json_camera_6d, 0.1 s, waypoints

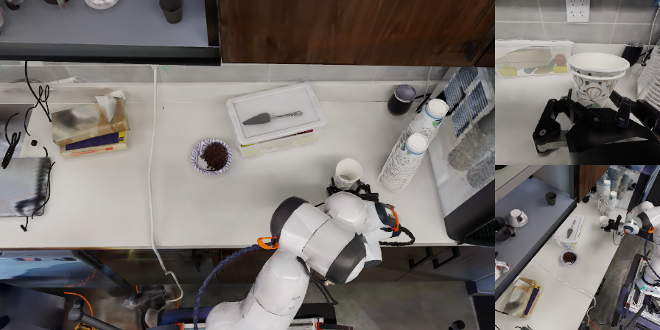R 345 46 1475, -9 -75 66, 100 -8 4, 86. Camera 1384, 0 -45 -89
{"arm": {"position": [0.345, 0.046, 1.475], "rotation": [-0.020, -0.657, -0.754, 0.996, -0.081, 0.043], "gripper": 0.086}}

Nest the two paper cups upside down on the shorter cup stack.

{"arm": {"position": [0.345, 0.046, 1.474], "rotation": [-0.028, -0.654, -0.756, 0.995, -0.092, 0.043], "gripper": 0.077}}
